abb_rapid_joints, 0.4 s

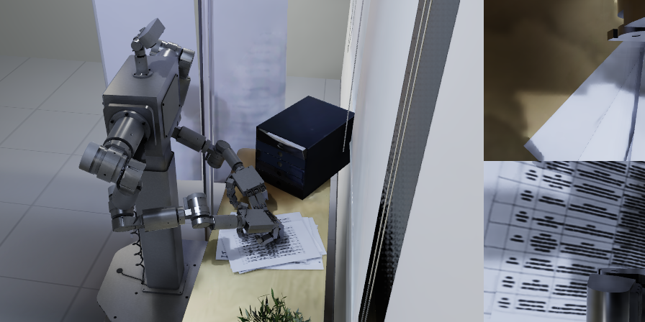R joints -114 118 -119 100 -4 -20 147, 397 -116 44, -19 15 -97, -98 1 20, 94, tips -59 -42 149, -89 -149 147, -65 -170 144, -6 -90 64. L joints -73 -100 -86 82 -83 -47 -60, 351 61 30, -15 2 -99, 87 -48 -14, 94, tips -60 62 142, -80 167 130, -58 193 128, -11 105 32. Camera 491 -1561 1374, -8 82 -56, 99 10 0
T_ROB_R: MoveAbsJ [-114.3,117.7,-119.4,99.9,-3.7,-19.9,146.7], vmax, fine, tool0;
T_ROB_R: g_MoveTo 94.4;
T_ROB_R: Set_thumb [-59.3,-42.2,148.6];
T_ROB_R: Set_index [-89.0,-149.4,147.2];
T_ROB_R: Set_middle [-65.4,-169.9,144.0];
T_ROB_R: Set_ring [-5.7,-90.0,63.7];
T_ROB_L: MoveAbsJ [-73.2,-100.2,-86.3,81.7,-83.3,-47.5,-59.9], vmax, fine, tool0;
T_ROB_L: g_MoveTo 94.2;
T_ROB_L: Set_thumb [-59.9,62.1,141.7];
T_ROB_L: Set_index [-79.8,166.8,130.4];
T_ROB_L: Set_middle [-58.4,193.5,128.4];
T_ROB_L: Set_ring [-11.1,104.7,32.1];

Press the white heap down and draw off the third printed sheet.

T_ROB_R: MoveAbsJ [-114.8,115.0,-117.9,103.4,0.8,-21.3,145.2], vmax, fine, tool0;
T_ROB_R: g_MoveTo 96.1;
T_ROB_R: Set_thumb [-59.4,-42.7,148.5];
T_ROB_R: Set_index [-88.7,-149.0,147.1];
T_ROB_R: Set_middle [-66.1,-171.0,144.1];
T_ROB_R: Set_ring [-5.7,-90.0,63.8];
T_ROB_L: MoveAbsJ [-73.1,-100.2,-86.2,82.1,-82.1,-46.9,-61.0], vmax, fine, tool0;
T_ROB_L: g_MoveTo 95.6;
T_ROB_L: Set_thumb [-59.8,62.5,141.5];
T_ROB_L: Set_index [-79.9,166.9,130.4];
T_ROB_L: Set_middle [-58.5,193.8,128.4];
T_ROB_L: Set_ring [-11.1,104.7,32.3];
